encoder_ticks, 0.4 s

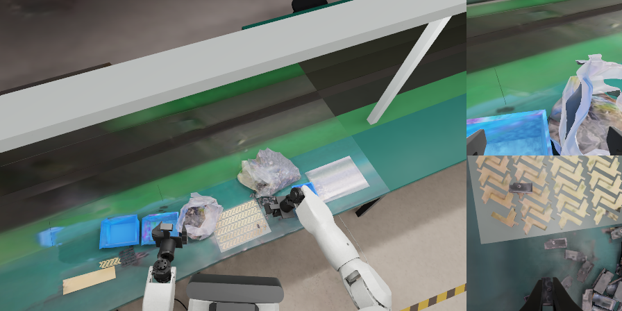R joints -30 -38 47 79 17 -4 76, 561 -174 43, -12 39 -92, 95 30 1, 8. L joints -30 4 3 -125 5 27 0, 449 262 175, 92 3 -38, 2 -100 -1, 89. Camera 78 9 1430, 49 2 -87, 6 -100 1
1706,1615,2580,2942,2244,1997,2913,8,1705,2096,2087,626,2102,2359,2045,89

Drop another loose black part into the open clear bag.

1701,1653,2576,2950,2248,1884,2897,0,1707,2096,2088,624,2102,2362,2046,89
